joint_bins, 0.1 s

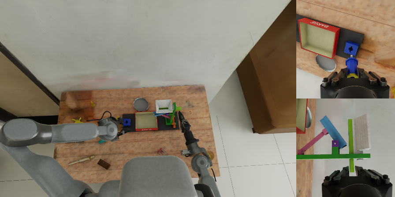R joints 82 -65 -143 123 -68 5 3, 462 -225 220, 97 25 -1, 1 2 100, 19. L joints 123 50 -69 -124 20 20 42, 456 140 158, 48 -11 -87, -25 93 -25, 26. Camera 48 -18 1272, 44 -2 -90, -4 -100 0

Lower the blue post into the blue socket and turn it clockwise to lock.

127 128 128 128 128 128 128 54 128 139 128 131 130 125 133 0
